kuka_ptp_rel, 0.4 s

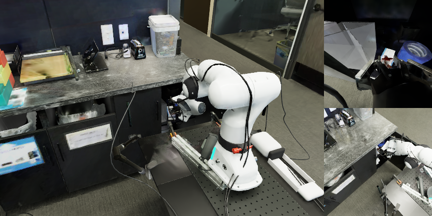R joints 0 100 -10 -45 144 149 32, 783 -38 79, 83 25 -50, 29 -96 0, 51. Camera -589 482 1097, 78 -25 -57, -30 -95 0

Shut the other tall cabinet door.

PTP_REL {A1 -1.65, A2 -17.22, A3 2.52, A4 -25.51, A5 4.21, A6 -5.84, A7 -9.52}
GRIP(50.3)
